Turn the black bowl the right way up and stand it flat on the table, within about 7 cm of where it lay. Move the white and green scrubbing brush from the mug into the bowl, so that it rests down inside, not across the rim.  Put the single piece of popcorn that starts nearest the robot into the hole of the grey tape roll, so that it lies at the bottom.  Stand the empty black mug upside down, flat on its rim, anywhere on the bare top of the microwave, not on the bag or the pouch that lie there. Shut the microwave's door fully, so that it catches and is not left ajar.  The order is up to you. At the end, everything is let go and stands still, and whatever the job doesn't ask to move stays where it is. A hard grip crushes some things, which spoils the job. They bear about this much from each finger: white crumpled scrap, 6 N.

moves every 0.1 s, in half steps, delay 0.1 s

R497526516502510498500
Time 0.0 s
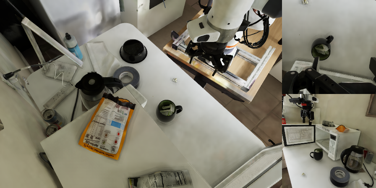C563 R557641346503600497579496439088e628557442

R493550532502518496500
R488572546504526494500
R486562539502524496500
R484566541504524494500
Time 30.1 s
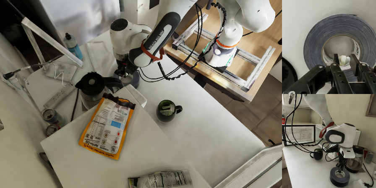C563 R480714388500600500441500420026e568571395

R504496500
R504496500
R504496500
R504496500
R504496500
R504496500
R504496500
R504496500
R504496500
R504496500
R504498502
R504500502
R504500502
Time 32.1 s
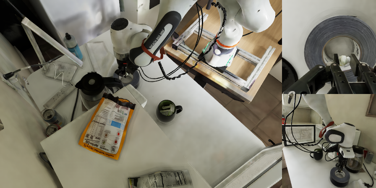C563 R482714388501600499440500420026e568571395

R492554500
R488556501
R486554501
R484550501
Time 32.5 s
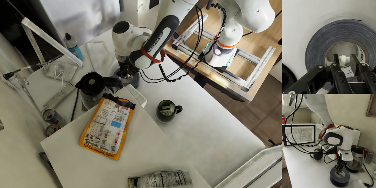C563 R483719388502600499440500420026e566573394

R482544499
R480540499
R478538497
R480538497
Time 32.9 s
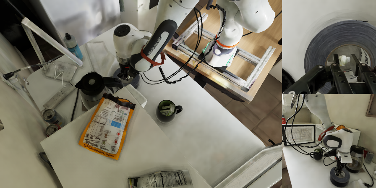C563 R484723388502600499440500420026e564575393

R480538497
R480532499502498502506
R478526499502498502506
R480524499502498502505
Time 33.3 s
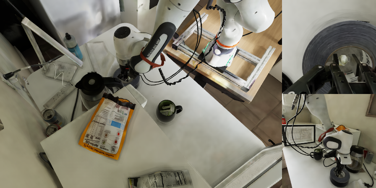C563 R483725388501600499440500420032e563576392

R482522499
R482520499
R482520499
R484518499
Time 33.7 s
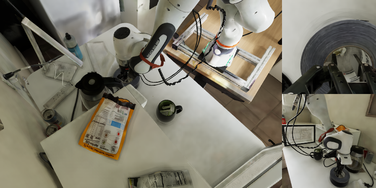C563 R483726388501600499440500420032e562577392

R486514499
R490508498
R494502498
hold
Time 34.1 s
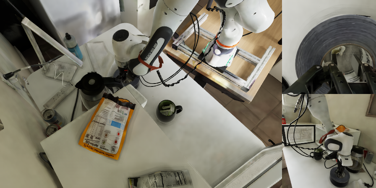C563 R481728388501600500441501420032e560579391

R502496498
R504496500
R504496500
R504496500
R504496500
R504496500
R504496500
R504496500
R504496500
R504496500
R504496500
R504496500
R506496500
R506498502
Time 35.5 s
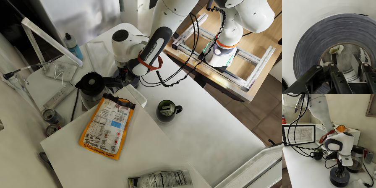C563 R480728388500600500441500420033e560579391

R504498502
hold
hold
hold
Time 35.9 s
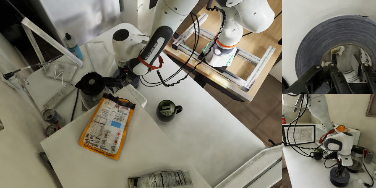C563 R481727388501600500440500420033e561578392

hold
R498466500
R500432500
R502410504500510500500
R508400506500520498500
R513420517502534496500
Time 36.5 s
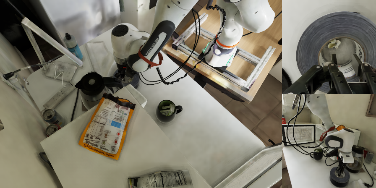C563 R479718388499600498438498421033e565574393

R517446527504546496500
R518476541504552496540
R518498551506556496540
R518510557504556496540
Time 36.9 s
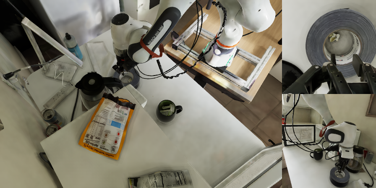C563 R481712393499600498422498437044e569570396

R514512559504558496540
R507510560502558498535
R503510562502560500527
R501508566502560500519
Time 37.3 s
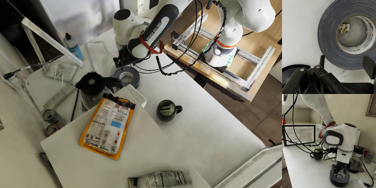C563 R483713402501600498408500461078e569569397

R499506568504560500510
R497502570504560500500
R495500568504558502500
R494500550504544502500
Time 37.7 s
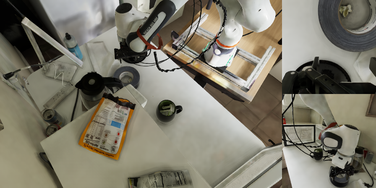C563 R484713412501600498401500488088e569569399

R492502542504542500500
R493504536504540500500
R491506534504538500500
R491514528504534500500
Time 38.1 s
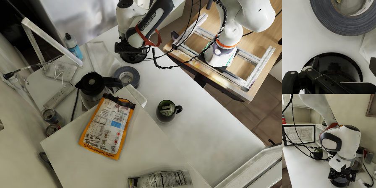C563 R485713417500600498400500507088e568569399

R489518522504530500500
R489524518504528500500
R487526517506526500500
R485526517506524500500
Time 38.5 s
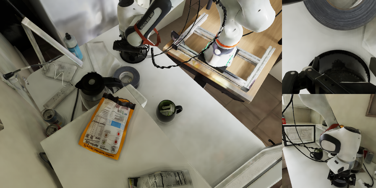C563 R486715419500600497402501519088e567570399

R483524515506522500500
R481518513506516502500
R480512509504512502500
R478508507504508502500
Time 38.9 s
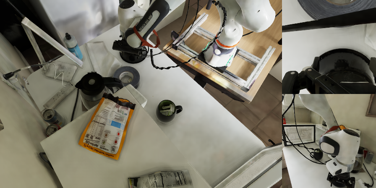C563 R486717421501600498403501526088e566571398

R478506505504506502500
R478506505504506502500
R478506503504504502500
R480506503
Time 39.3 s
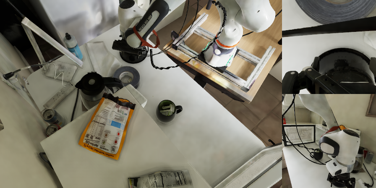C563 R486717421500600499404500527088e566571397

R484506501
R490504502
R496502500
hold
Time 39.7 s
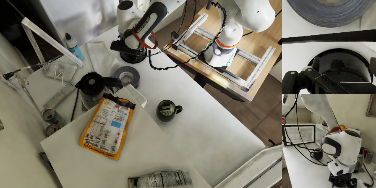C563 R483718422500600500404500528088e565573397

hold
hold
R502498498
R502498498
R502498498
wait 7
R502496498
R502496498
R504524500
R508552502
R510574510
